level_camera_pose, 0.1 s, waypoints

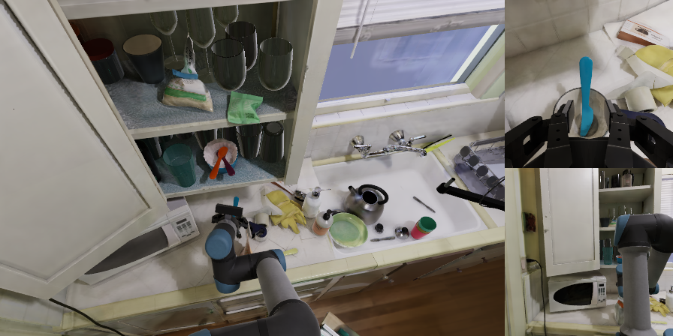R -78 985 455, 8 74 66, 99 4 -17, 36. Camera 1152, 0 82 57, 100 0 0
R480746364508574566599504483036

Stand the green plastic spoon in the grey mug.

R492736356509585552596506473036
